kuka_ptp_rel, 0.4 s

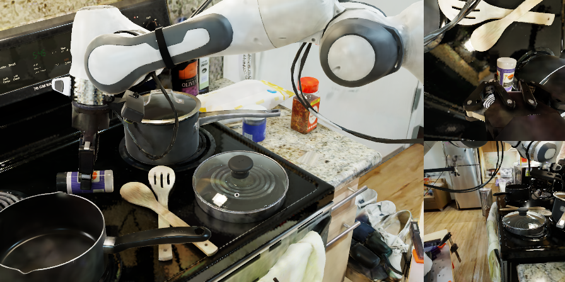R joints -1 52 11 -61 7 115 -25, 776 127 135, 2 25 -97, -48 85 21, 45. Camera 179 915 821, 32 -79 -53, -92 -38 1

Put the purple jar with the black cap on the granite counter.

PTP_REL {A1 -1.53, A2 -6.74, A3 0.22, A4 -5.50, A5 0.65, A6 -1.36, A7 -0.57}
GRIP(5.3)
